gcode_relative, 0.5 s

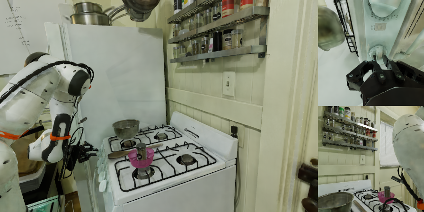R 262 515 -26, 85 34 -40, -43 2 -90, 28. Camera 273 -532 468, 38 90 -22, 91 -40 -6

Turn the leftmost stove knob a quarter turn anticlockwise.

G91 G1 X-15.8 Y-5.3 Z8.5 A-0.3 B0.1 C-0.3 S36.2
